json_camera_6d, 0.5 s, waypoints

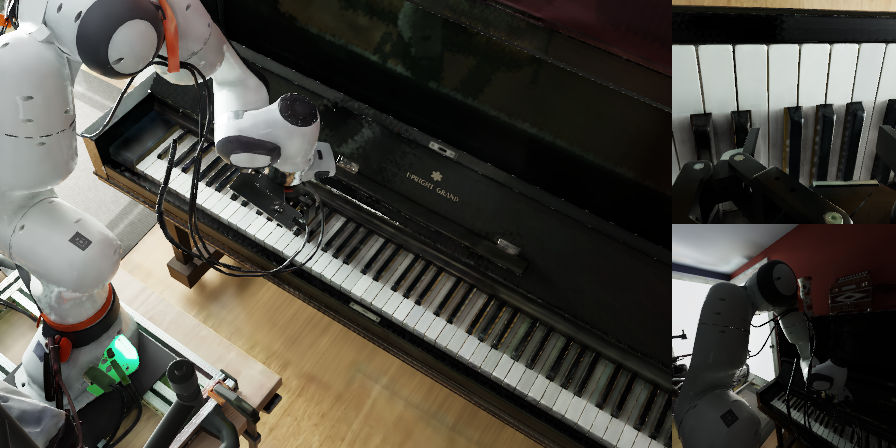R -120 -27 1514, -17 48 86, -82 -56 15, 88. Camera 1240, 0 -58 -81
{"arm": {"position": [-0.120, -0.027, 1.514], "rotation": [-0.551, 0.680, -0.484, -0.817, -0.557, 0.148], "gripper": 0.088}}

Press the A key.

{"arm": {"position": [-0.187, -0.015, 1.520], "rotation": [-0.560, 0.673, -0.483, -0.809, -0.569, 0.147], "gripper": 0.088}}
